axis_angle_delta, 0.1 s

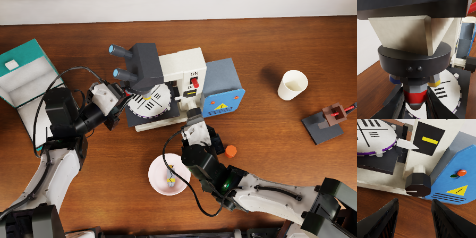R 301 -27 112, 89 11 -45, 24 -94 24, 41. L 376 159 188, 66 -69 -30, -75 -63 -18, 25. Camera 24 44 888, 37 -3 -93, -4 -100 1

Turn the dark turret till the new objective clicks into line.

right position: 0.2 -0.7 -0.4; rotation: -0.84 -0.06 -0.54 6.3; gripper: 4.2
left position: 0.0 -0.1 -0.2; rotation: 0.17 -0.14 0.97 5.1; gripper: 1.3
